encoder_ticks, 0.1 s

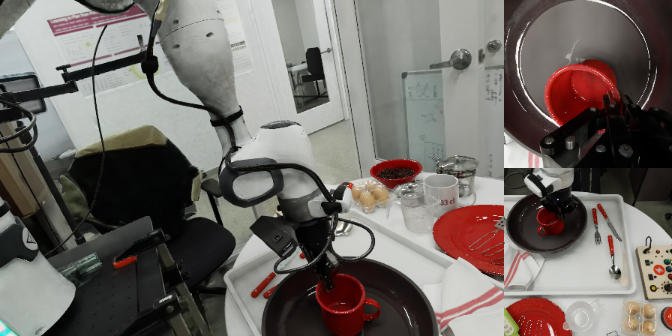R joints 11 57 -9 -124 28 179 -20, 472 -51 84, -2 -12 -99, 3 99 -12, 8. Camera 240 -475 551, 31 88 -35, 87 -41 -27
2178,2697,1947,642,2366,4086,1819,8

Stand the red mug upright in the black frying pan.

2181,2710,1945,645,2370,4101,1818,0
